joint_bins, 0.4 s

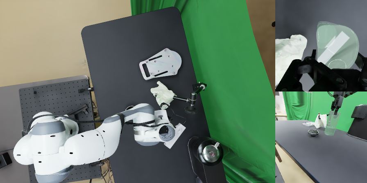R joints -6 13 2 -122 0 134 -137, 565 -40 189, -1 1 -100, -74 -67 0, 78. Camera 474 112 1379, 1 4 -100, 99 -16 0

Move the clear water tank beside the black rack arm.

128 128 127 128 128 128 128 113
